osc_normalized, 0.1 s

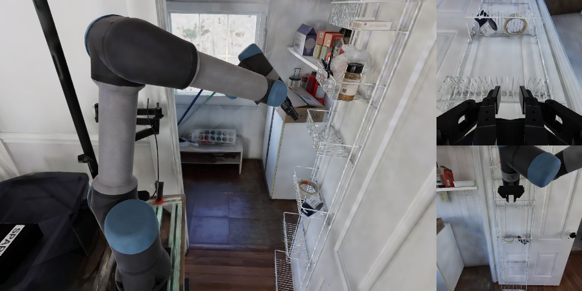R 530 396 318, 65 -16 -74, 23 97 0, 27. Camera 167 -381 672, 8 85 -53, 100 -8 2

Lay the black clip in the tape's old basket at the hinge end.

[-0.011, -0.028, 0.175, -0.005, -0.020, 0.001, 0.36]
